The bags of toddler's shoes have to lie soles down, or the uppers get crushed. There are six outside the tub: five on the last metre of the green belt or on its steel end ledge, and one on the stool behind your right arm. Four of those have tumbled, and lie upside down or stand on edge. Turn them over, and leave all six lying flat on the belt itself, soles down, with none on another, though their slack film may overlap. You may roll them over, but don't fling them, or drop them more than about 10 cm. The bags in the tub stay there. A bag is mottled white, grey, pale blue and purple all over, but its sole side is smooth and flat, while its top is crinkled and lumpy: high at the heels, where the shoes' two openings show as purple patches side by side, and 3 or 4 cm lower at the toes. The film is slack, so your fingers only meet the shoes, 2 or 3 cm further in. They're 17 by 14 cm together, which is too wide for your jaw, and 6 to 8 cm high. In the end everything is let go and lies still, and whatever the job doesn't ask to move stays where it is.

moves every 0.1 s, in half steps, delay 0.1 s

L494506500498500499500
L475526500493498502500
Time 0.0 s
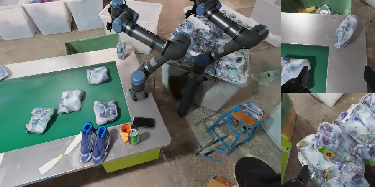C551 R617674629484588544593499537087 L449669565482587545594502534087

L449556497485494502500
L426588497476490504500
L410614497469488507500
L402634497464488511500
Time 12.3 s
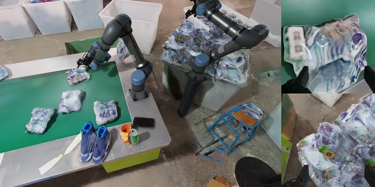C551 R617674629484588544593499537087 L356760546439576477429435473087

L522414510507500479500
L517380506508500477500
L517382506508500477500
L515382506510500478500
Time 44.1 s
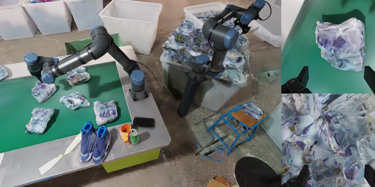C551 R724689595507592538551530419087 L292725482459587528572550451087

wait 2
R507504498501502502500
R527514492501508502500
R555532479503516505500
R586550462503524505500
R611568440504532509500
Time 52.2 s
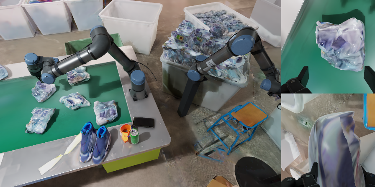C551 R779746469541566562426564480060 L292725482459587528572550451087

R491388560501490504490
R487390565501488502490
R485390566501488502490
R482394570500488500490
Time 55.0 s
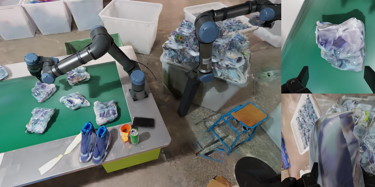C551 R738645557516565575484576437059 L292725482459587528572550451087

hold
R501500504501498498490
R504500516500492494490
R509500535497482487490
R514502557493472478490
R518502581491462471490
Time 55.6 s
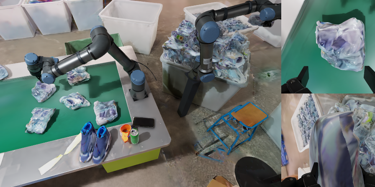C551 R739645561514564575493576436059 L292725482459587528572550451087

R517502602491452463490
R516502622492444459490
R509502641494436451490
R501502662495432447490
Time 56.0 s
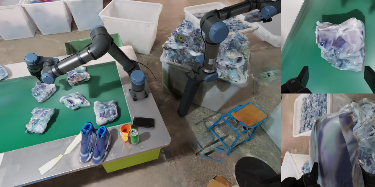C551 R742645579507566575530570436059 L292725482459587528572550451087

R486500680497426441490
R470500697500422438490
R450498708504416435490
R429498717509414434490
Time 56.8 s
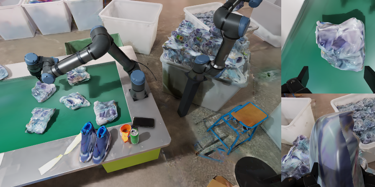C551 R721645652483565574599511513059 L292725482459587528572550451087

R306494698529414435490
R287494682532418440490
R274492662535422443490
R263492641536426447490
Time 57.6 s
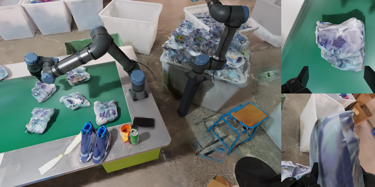C551 R643642707454555570530436570059 L292725482459587528572550451087

R307494535532454473490
R335494521526462478490
R366496513523470483490
R401498507518478486490
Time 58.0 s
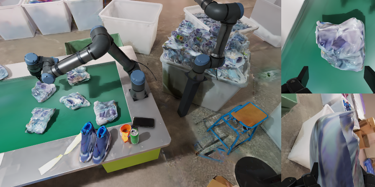C551 R609640714444550566500420560059 L292725482459587528572550451087

R439500503512486493490
R473502501503494497490
R494500500
hold
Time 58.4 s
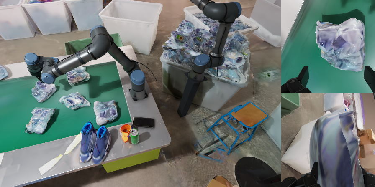C551 R598640714441549564491417555059 L292725482459587528572550451087

hold
hold
R484504504502498501490
R439518511502490499490
R369538518505480497490
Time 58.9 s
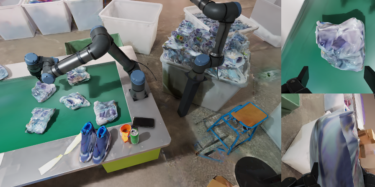C551 R597641714440548564491417554059 L292725482459587528572550451087

R295560517505470495490
R230578504507460496490
R173600477509452496490
R275572477507466498490
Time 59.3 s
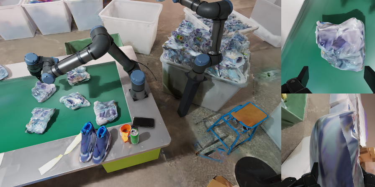C551 R559652716430548553479415548059 L292725482459587528572550451087

R248584445507464498490
R200604406509458498490
R226596408507462498490
R227606373509460498490
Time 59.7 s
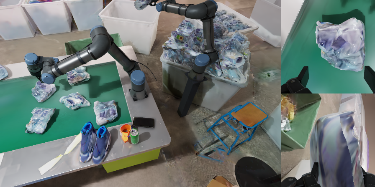C551 R508669704419547536466413537058 L292725482459587528572550451087

R204624320511454499490
R232612331510456501490
R254620300508458500490
R254632252510454503490
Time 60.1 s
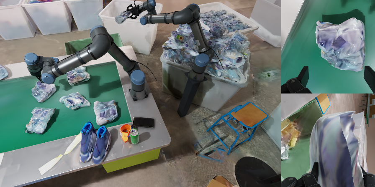C551 R461688677412545517459412522058 L292725482459587528572550451087

R277622269508460500490
R316620260508462502490
R332626231510460503490
R351612253508464502490
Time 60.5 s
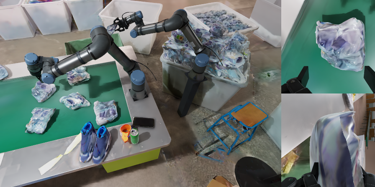C551 R423710635410544497456410507058 L292725482459587528572550451087

R391604269508468502490
R412600273505470503490
R422590292505472503490
R451572330503478503490
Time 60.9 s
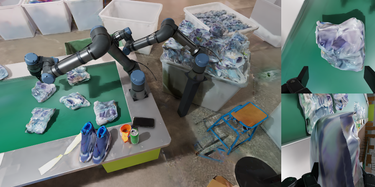C551 R401730589412543479458410493058 L292725482459587528572550451087

R467558363504482501490
R468560360504482501490
R487528439502492501490
R495506486
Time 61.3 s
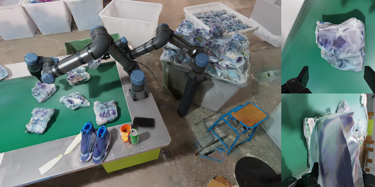C551 R395740565415543470460410486058 L292725482459587528572550451087

hold
hold
hold
hold
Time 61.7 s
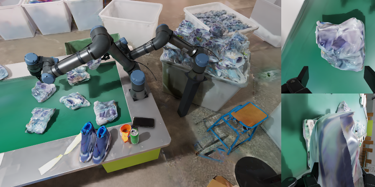C551 R395740565414542470460409486058 L292725482459587528572550451087

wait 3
R500512500
R502524501
R502534501
R502534501
R502536501
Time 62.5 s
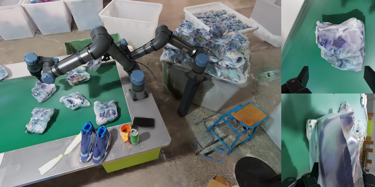C551 R395745565415542470460409486058 L292725482459587528572550451087

R502534501
R502532501
R501528502
R501516502500500500529
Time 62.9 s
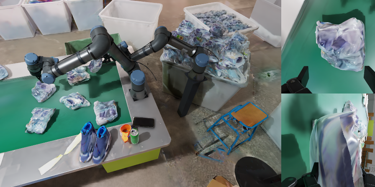C551 R395751565415543470460409486058 L292725482459587528572550451087

R503506503500500500529
R504500501500500500529
R506500502500500500522
R513502505502500494509
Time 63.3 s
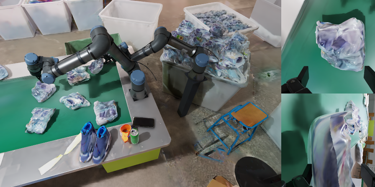C551 R396753565415543470459410486083 L292725482459587528572550451087

R522508510505500487500
R528512511506500483500
R528510511507502481500
R524508510506502485500
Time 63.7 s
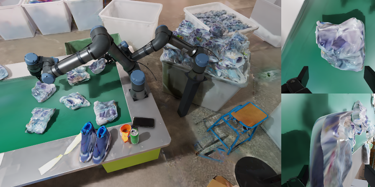C551 R399755566418550471453414484087 L292725482459587528572550451087

R524508510506500485500
R525512508506500485500
R529512509506500483500
R530512512506500483500
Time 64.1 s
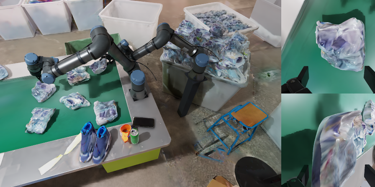C551 R404758568424559473444420481087 L292725482459587528572550451087

R527512509506500483500
R528512511506500483500
R528510511506500483500
R529512509506500483500
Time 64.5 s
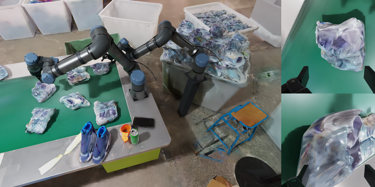C551 R409761570431568476435427478087 L292725482459587528572550451087

R529512509506500483500
R526512511506500483500
R525460507507500481500
R523412508508500477500
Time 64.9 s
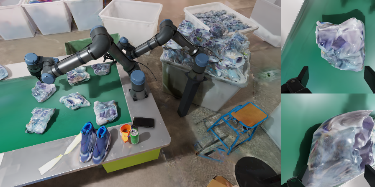C551 R414764571439577479428436475087 L292725482459587528572550451087

R521366506508500475500
R519364505509500473500
R519362505511500474500
R519360505510500476500
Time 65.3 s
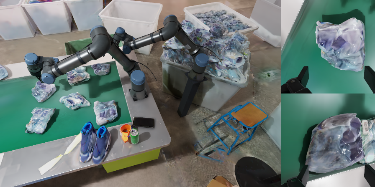C551 R418743573453586483418450472087 L292725482459587528572550451087

R514410504506500485500
R506456502
hold
hold
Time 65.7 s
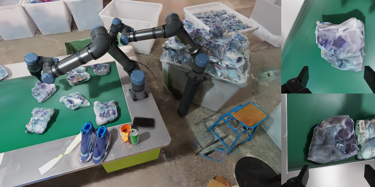C551 R420729573460591486414458470087 L292725482459587528572550451087

hold
hold
hold
hold
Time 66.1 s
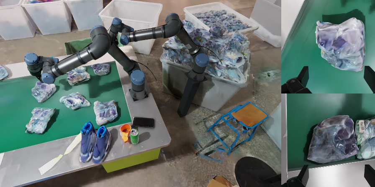C551 R420729573460591486414458470087 L292725482459587528572550451087

hold
hold
hold
hold
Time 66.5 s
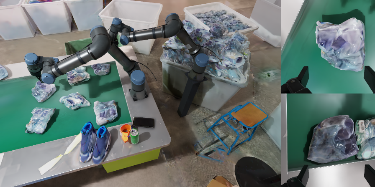C551 R420729573460591486414458471087 L292725482459587528572550451087

hold
hold
hold
hold
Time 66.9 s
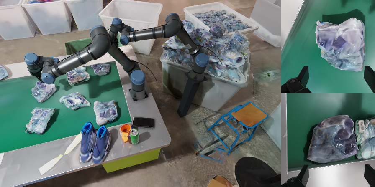C551 R420729573460591486414458471087 L292725482459587528572550451087

done
